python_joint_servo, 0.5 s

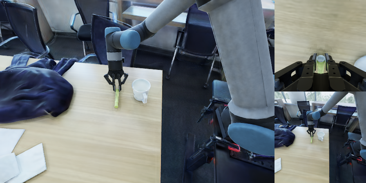R joints -215 -51 97 -115 -71 39, 572 -144 27, -10 46 -88, -98 -20 0, 17. Camera 393 330 576, 9 -64 -76, -99 -15 1
arm.servo_j([-3.758, -0.888, 1.687, -1.998, -1.244, 0.686])
arm.gripper.move(0.017)

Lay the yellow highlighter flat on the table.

arm.servo_j([-3.758, -0.881, 1.689, -2.008, -1.244, 0.685])
arm.gripper.move(0.042)
